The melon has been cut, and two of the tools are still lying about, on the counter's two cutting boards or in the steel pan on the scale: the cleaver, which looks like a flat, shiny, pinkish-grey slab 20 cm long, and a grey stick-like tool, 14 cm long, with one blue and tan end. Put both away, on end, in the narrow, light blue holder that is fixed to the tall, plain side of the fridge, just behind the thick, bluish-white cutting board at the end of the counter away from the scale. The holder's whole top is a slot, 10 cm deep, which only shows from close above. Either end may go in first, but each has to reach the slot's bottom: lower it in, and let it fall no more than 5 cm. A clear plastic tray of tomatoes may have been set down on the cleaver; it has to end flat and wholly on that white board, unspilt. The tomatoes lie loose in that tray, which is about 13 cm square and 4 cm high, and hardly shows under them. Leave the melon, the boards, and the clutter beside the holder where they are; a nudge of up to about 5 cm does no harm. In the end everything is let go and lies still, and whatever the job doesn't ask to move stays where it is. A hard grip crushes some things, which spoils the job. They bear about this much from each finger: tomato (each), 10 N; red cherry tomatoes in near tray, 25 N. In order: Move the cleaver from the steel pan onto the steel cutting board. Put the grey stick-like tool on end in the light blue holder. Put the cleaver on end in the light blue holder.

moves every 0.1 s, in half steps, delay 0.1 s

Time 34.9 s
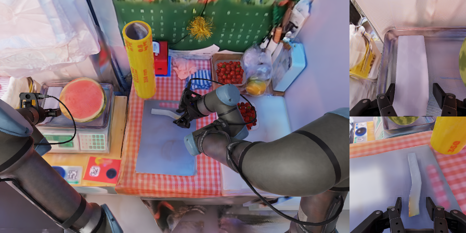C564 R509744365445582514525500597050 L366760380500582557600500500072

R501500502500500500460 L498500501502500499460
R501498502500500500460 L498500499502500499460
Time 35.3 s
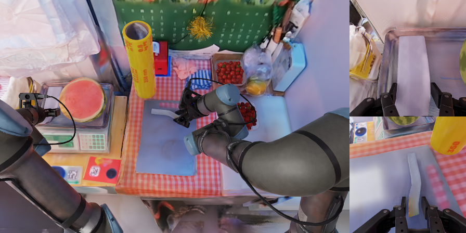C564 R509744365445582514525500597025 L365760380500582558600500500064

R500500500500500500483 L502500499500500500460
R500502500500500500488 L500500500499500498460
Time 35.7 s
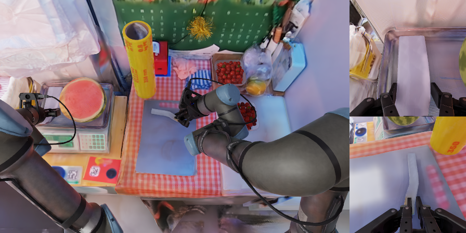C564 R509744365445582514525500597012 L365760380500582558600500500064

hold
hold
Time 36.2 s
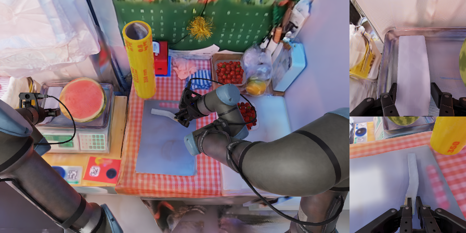C564 R509744365445582514525500597012 L365760380500582557600499500064

R502414501 L500418492
R507394504501500496490 L500398492
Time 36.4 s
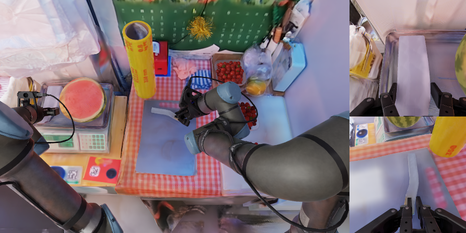C564 R509739365445582514525500597012 L366755379501582557600499500064

R534376511500498485490 L509378473
R555376518501498473490 L519372457
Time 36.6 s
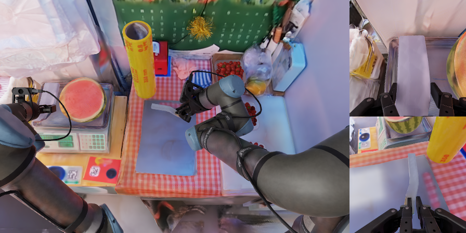C564 R511729365447583514524500597012 L366746378501582557600499500064

R589382527499498459490 L540372430502498501490
R609392531500498448490 L554376420
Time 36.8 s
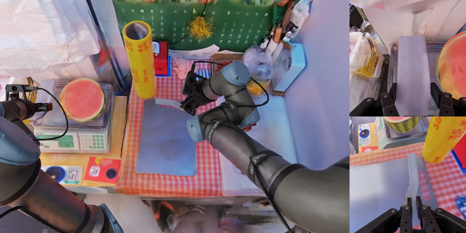C564 R516718367455588513524498597012 L368734373500582557600499500064

R624398535498498442490 L595406425502490501490
R626400535499496440490 L624432439501482502490
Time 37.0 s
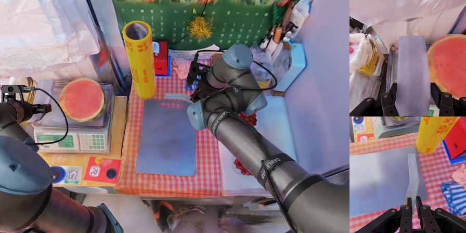C564 R527709370471595512522494597012 L374724365499582557600500502064

R626400535497498440490 L657468459500476500490
R627400536497496440490 L662482470502474501490
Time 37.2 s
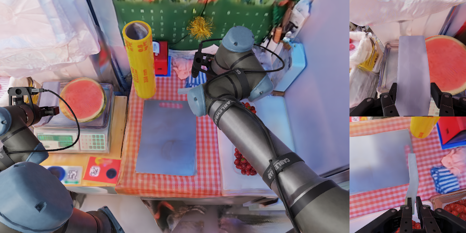C564 R538700373490599511520491598012 L386719360495582557600500508064

R627400536498498442490 L668496477502474499490
R627404536497496440490 L668496477502472501490
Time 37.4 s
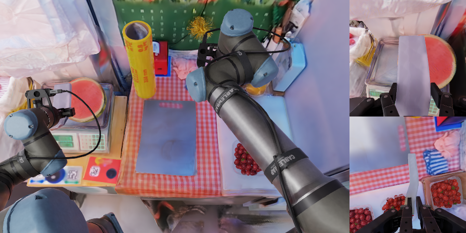C564 R547693375504599511518489598012 L398718358492582556599500514064

R628402534497498440490 L670496476502474499490
R626402535497496440490 L670496476502474501490
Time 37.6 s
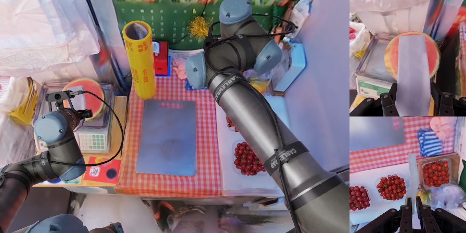C564 R562681380527596510513486598012 L417718355486582555597500525064

R626402535497498440490 L668496475502474499490
R625402537497498440490 L668496477500472500490
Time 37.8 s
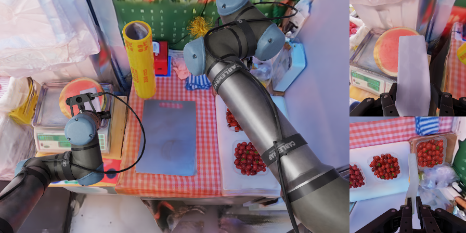C564 R571675382541591510511485598012 L429718353482582554595500531064

R625404537497498440490 L670498476502472499490
R627408536498496442490 L670500476502474499490
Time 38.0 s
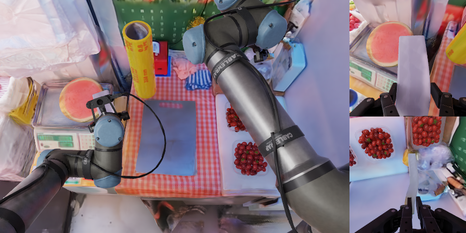C564 R585663386561579509506484599012 L448718350476582552591500541064

R624428541498498455490 L664514476502478499490
R623448546498498465490 L658524478500480500490
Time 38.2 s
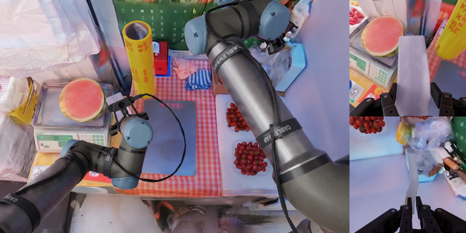C564 R597655389574567510502484599012 L464718348472582550587500549064

R613478547498500480490 L644546482500486500490
R604494545499500488490 L635558484500488500490
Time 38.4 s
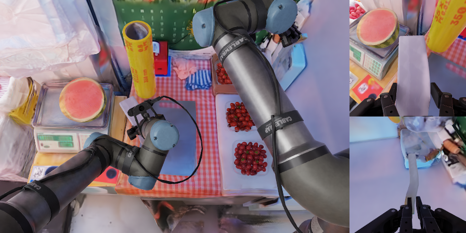C564 R608651394580559510500484599012 L478721345469582548584501554064

R579506536 L613572488
R560508527 L599572490
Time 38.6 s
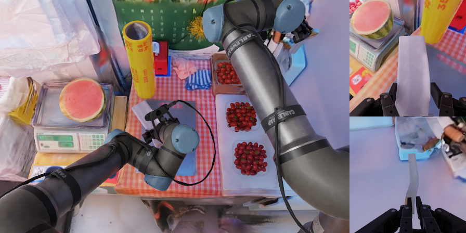C564 R617651398582556509499485599012 L490727344467582547582501557064

R529506515 L569558495
R512504507 L553542497
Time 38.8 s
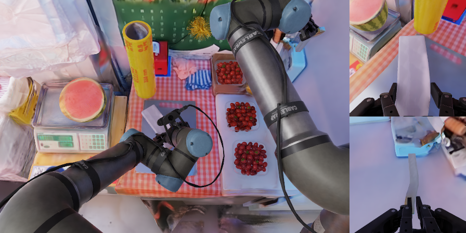C564 R621651399582556509499484599012 L496732343466582547582501557064

L525518501
L513508501
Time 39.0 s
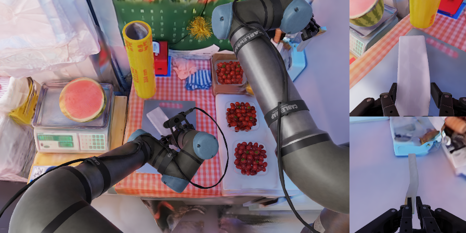C564 R623651400582556509499485599012 L502736343466582547582501557064

hold
hold
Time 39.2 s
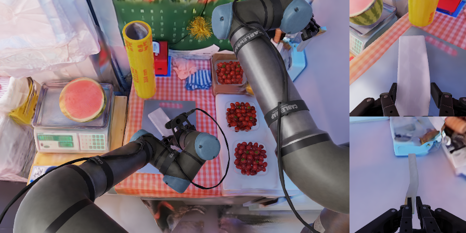C564 R623651400582556509499485599012 L503737342466582547582501557064

R506516498500500494490 L501506502
R512532497499502488490 L501514502
R511554495499502490490 L500520500
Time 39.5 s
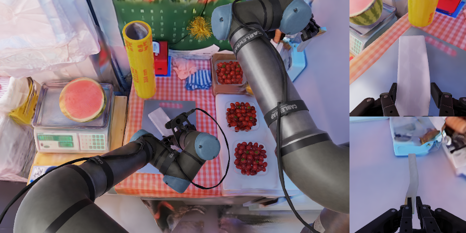C564 R623653400583555509499485599012 L503737343467582547582501557064

R506564498 L500522500
R502572499 L500520500
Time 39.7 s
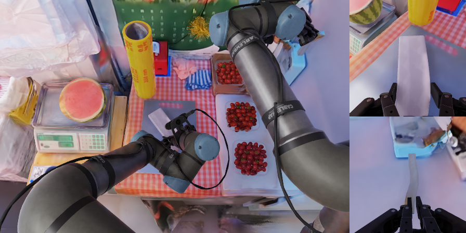C564 R624658400585552508500485599012 L503739343467582547582500557064

R500572500 L500522500
R501574498 L500520500
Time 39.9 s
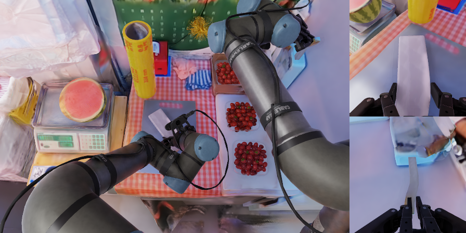C564 R624663400585552508500485599012 L503740343467582547582500557064

R499574498 L500522500
R500566500 L500514500
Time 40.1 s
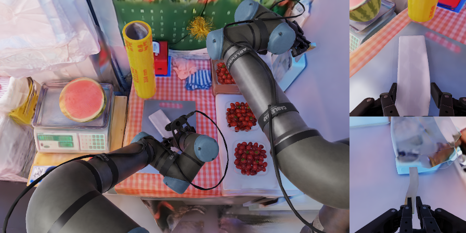C564 R624671400585552508500485599012 L503743343467582547582500557064

R500556500 L499508498
R500542500
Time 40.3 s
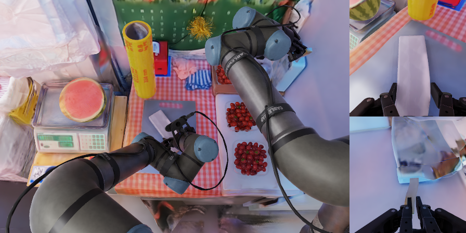C564 R624677400585552508500485599012 L503744343467582547582500557064

R502532499
R500518500
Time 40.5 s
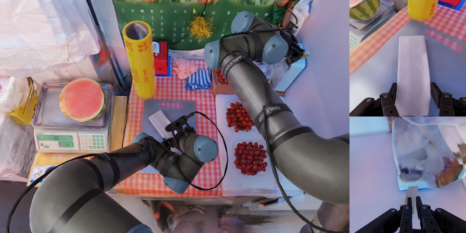C564 R624680400585552508500485599012 L503744343467582547582501557064

R500510500
R499502498
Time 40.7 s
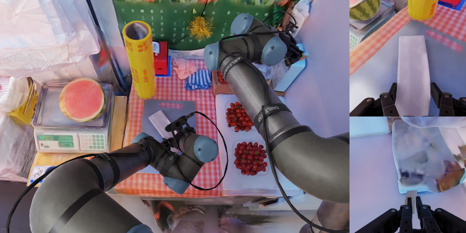C564 R624682400585552508500485599012 L503744343467582547582501557064

hold
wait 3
R500500500499500498518 L500500500500500500520
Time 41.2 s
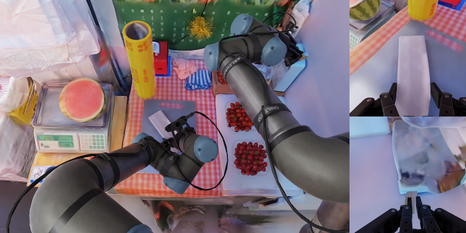C564 R624682400585552508500485599012 L503744343467582547582500557064

R500500500499500498518 L500500500500500500520
R500498500499500498518 L500500500500500500520
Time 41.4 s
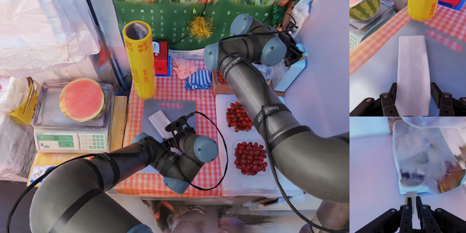C564 R624682399585552508500485599017 L503744343467582547582500557067

R500500500500500500509 L500500500500500500514
R481486499 L505478495
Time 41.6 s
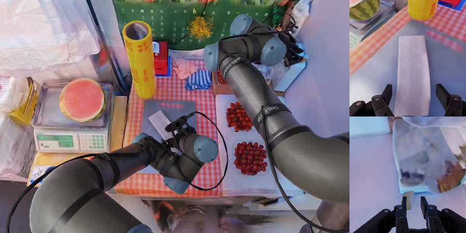C564 R624682399585551508500485599030 L503744343467582547582500557083

R462474496 L507456490
R432448486 L489422482502506499500
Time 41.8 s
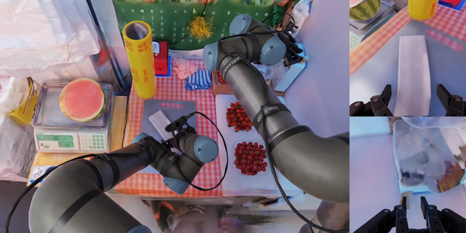C564 R624682399585551508500485599030 L503744342467582547582501557084

R416434474 L465408481502510499500
R397432453504502505500 L415410479502522499500
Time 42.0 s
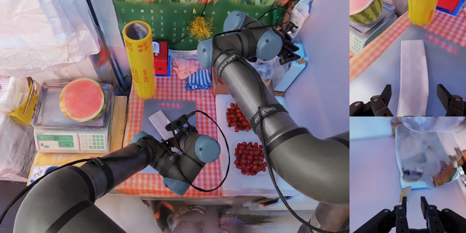C564 R618678399585551508500486599030 L503738341467582547582500557084

R389442438505504511500 L383424484500526500500
R379482425512510528508 L358430484500532500500
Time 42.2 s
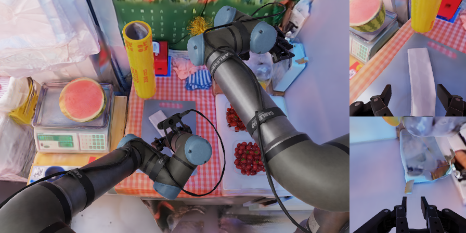C564 R606671394585553508500485599030 L494728338471582550587500550084

R374518422518516543508 L363430485500532500500
R373554420524522555514 L360430484502532499500
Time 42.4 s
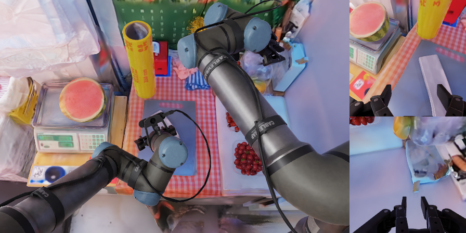C564 R595669387580560507505481598035 L481721337476582552591500541084

R374564422525524557507 L360430484502532499500
R376570421525524559513 L365432485500530500500
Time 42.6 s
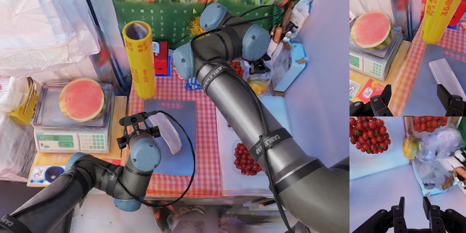C564 R583675380568573507516476596042 L468715335482582555595500531084

R376570421525524559507 L371436485500530500500
R378570423527524559514 L392448487500524500500
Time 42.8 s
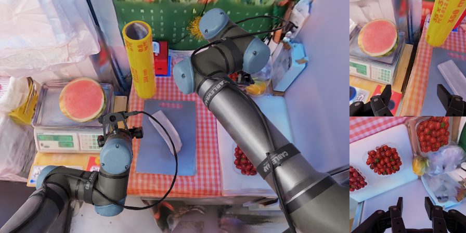C564 R574680374557581508525473593046 L459711334486582556597500524084

R376570423525524559508 L409456489502520499500
R376570423525524559514 L442472494500512500500
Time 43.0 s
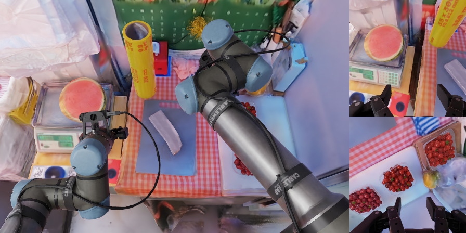C564 R560688365538592513541471587056 L446705333492582557599500514084

R376568423525524559507 L459480495500508500500
R376568423525524559514 L485492498
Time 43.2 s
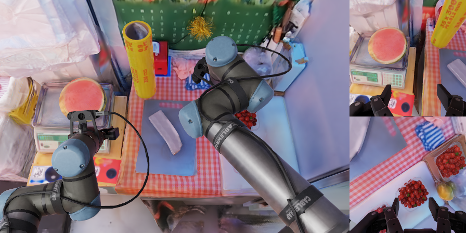C564 R551693360525596517550473582060 L441702332494582557599500511084

R376568423525524559508 L492492500
R376568423525524559514
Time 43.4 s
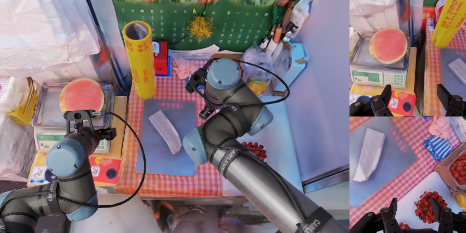C564 R537701351503597525563478574070 L439702332495582557600500509084

R377566425525524559507
R386576435523520552512
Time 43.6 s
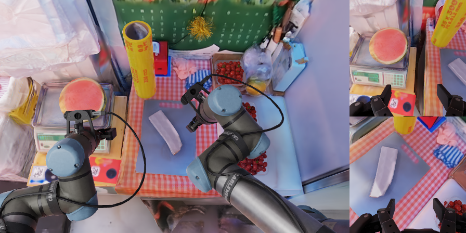C564 R526707345487593534572485567078 L439701332495582557600500509084

R397586446520518546506
R429598477513512530506
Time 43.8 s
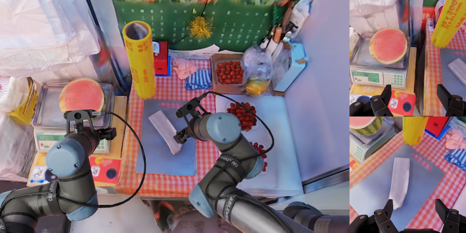C564 R515714339474587542578493562084 L439701332495582557600500509084

R452602499507508517500
R475584515
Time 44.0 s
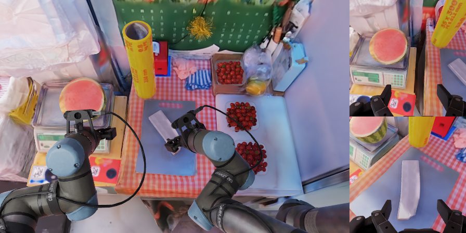C564 R508723337468583546581499559087 L439701332495582557600500509084

R485566513
R496532507
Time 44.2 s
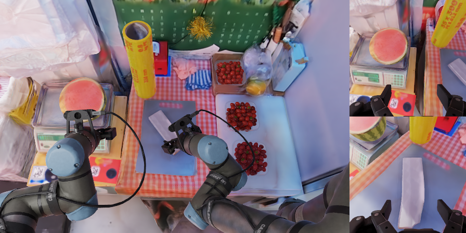C564 R506730338467582547581499558087 L439701332495582557600500509084

R499514504
hold
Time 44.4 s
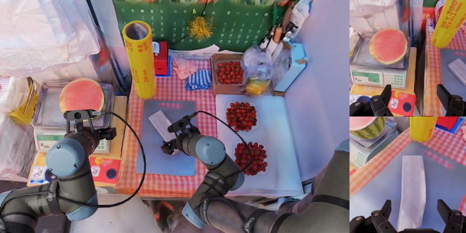C564 R505733338467582547581499558087 L439701332495582557600500509084

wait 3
R497510505
R496522509
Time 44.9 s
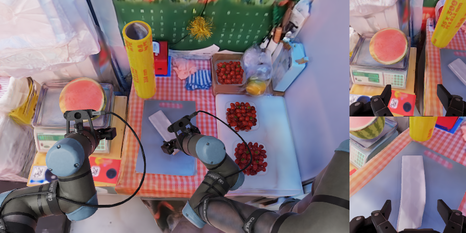C564 R506733339467582547581499558087 L439701332495582557600500509084

R493532512
R495532512
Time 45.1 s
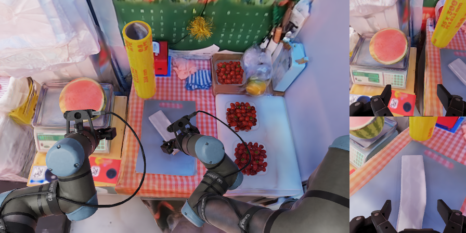C564 R505735339467582547581499558087 L439701332495582557600500509084

R493530510
R495530512
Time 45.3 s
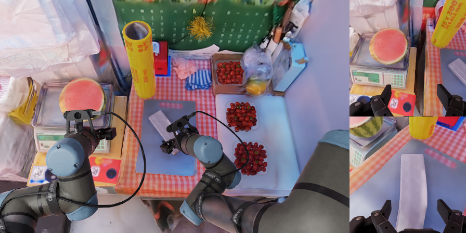C564 R504738341467582547581499558087 L439701332495582557600500509084

R493530510
R495532512
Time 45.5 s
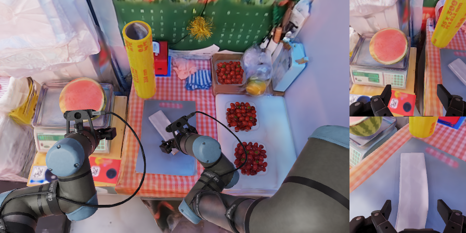C564 R504741342467582547581499558087 L439701332495582557600500509084

R495520505
R499510502
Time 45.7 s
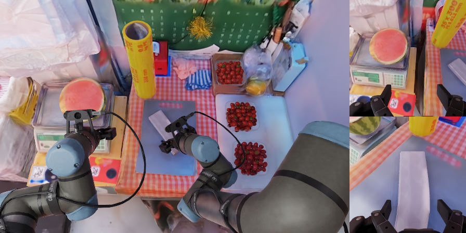C564 R503743343467582547581499558087 L439701332495582557600500509084

hold
hold
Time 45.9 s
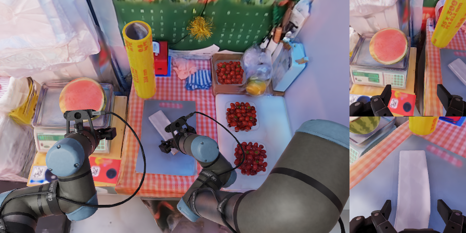C564 R503744343467582547581499558087 L439701332495582557600500509084

hold
R502500499498500501460
R502500499498500501460
